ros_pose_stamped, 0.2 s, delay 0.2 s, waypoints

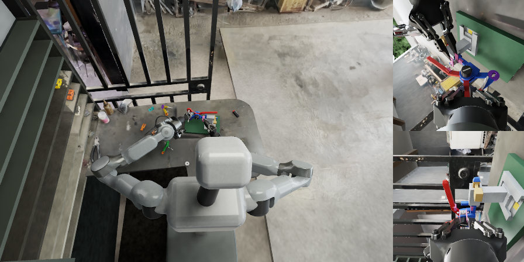R 542 -25 126, 85 53 0, 2 -2 -100, 19. L 588 46 149, 70 -56 -44, 8 68 -73, 14. Camera -184 39 1283, 49 -1 -87, -2 -100 0
right_pose: {position: {x: 0.5423, y: -0.0252, z: 0.1257}, orientation: {x: -0.622, y: 0.334, z: -0.352, w: 0.615}}
right_gripper: {position: 0.0194}
left_pose: {position: {x: 0.5878, y: 0.0465, z: 0.1493}, orientation: {x: -0.118, y: 0.840, z: -0.382, w: 0.366}}
left_gripper: {position: 0.0138}

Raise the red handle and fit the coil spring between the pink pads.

right_pose: {position: {x: 0.5502, y: -0.0260, z: 0.1240}, orientation: {x: -0.621, y: 0.335, z: -0.349, w: 0.616}}
right_gripper: {position: 0.0000}
left_pose: {position: {x: 0.5876, y: 0.0470, z: 0.1486}, orientation: {x: -0.118, y: 0.841, z: -0.382, w: 0.366}}
left_gripper: {position: 0.0000}
